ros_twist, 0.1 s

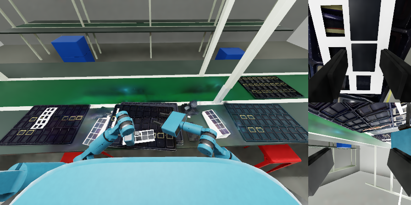R 430 -33 203, 53 76 -38, -82 57 0, 67. L 362 148 57, 5 -1 -100, -99 -13 -5, 39. Base. Head 0 48. Camera 63 2 770, 66 -1 -75, -1 -100 0

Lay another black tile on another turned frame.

right_twist: {linear: {x: 0.000, y: 0.000, z: 0.000}, angular: {x: 0.00, y: 0.00, z: 0.00}}
right_gripper: {position: 0.068}
left_twist: {linear: {x: 0.003, y: 0.001, z: -0.023}, angular: {x: 0.00, y: 0.00, z: 0.00}}
left_gripper: {position: 0.037}
cmd_vel: {linear: {x: 0.000, y: 0.000}, angular: {z: 0.00}}
head: {pan: 0.00, tilt: 0.00}
